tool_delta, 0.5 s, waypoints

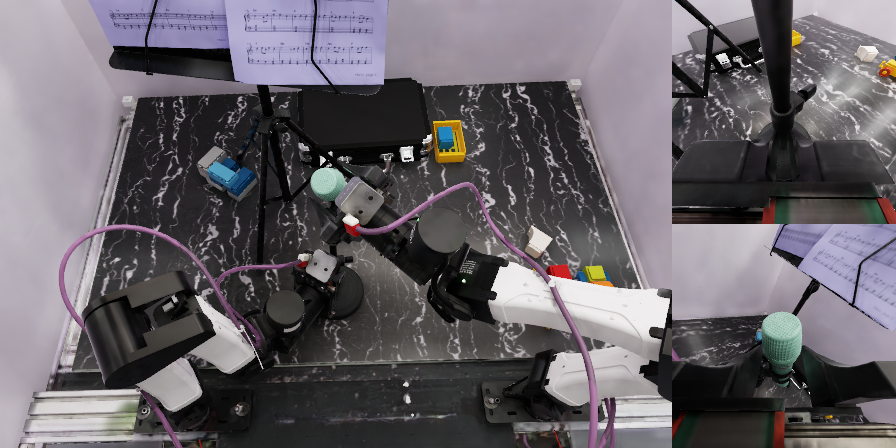R -33 599 422, -75 -17 63, 63 -45 63, 65. L -29 864 407, 53 17 83, 84 2 -54, 15. Camera 945, -3 86 51, 100 4 0

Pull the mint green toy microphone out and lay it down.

R500501500501500500489 L472493493503488505485
